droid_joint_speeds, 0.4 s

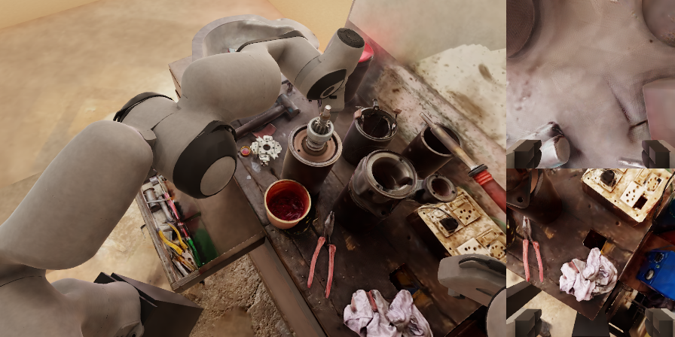R joints -1 -37 0 -158 0 120 44, 328 -306 314, -2 0 -100, 1 -100 0, 78. L joints -12 66 -9 -52 18 118 78, 762 102 89, 5 13 -99, -84 -53 -11, 76. Camera 149 3 770, 43 22 -88, 47 -88 1

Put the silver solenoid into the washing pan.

[0.00, 0.00, 0.00, 0.00, 0.00, 0.00, 0.00, 0.00, 0.17, -0.01, -0.30, 0.00, -0.43, -0.20, 0.04, 0.00]
